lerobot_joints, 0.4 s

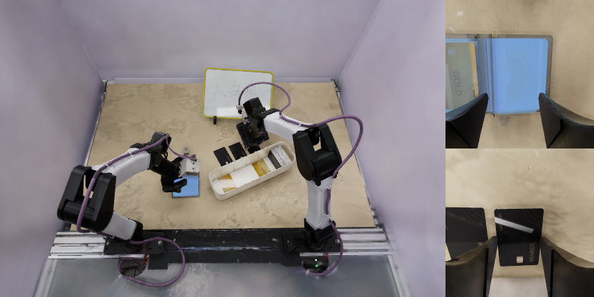R joints 25 118 82 -32 1 1, 396 -122 16, 33 14 -93, 40 -92 0, 53. L joints -18 85 43 -37 32 65, 217 166 33, -3 -56 -83, -100 -4 6, 63. Camera -159 13 957, 49 -1 -87, -1 -100 1
{"right_j1.pos": 24.9, "right_j2.pos": 118.4, "right_j3.pos": 82.2, "right_j4.pos": -31.9, "right_j5.pos": 0.8, "right_j6.pos": 1.3, "right_grip.pos": 61, "left_j1.pos": -18.3, "left_j2.pos": 85.1, "left_j3.pos": 42.9, "left_j4.pos": -36.8, "left_j5.pos": 32.0, "left_j6.pos": 65.2, "left_grip.pos": 72}

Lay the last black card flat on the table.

{"right_j1.pos": 25.1, "right_j2.pos": 118.3, "right_j3.pos": 82.8, "right_j4.pos": -32.8, "right_j5.pos": 1.1, "right_j6.pos": 1.4, "right_grip.pos": 73, "left_j1.pos": -18.3, "left_j2.pos": 85.1, "left_j3.pos": 42.9, "left_j4.pos": -36.8, "left_j5.pos": 32.0, "left_j6.pos": 65.2, "left_grip.pos": 72}
